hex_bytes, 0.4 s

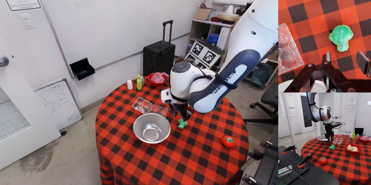R 197 610 529, 14 98 12, 66 0 -75, 50. Camera 699, -2 63 78, 100 4 0

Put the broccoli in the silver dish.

78E81884E80680E8316DA
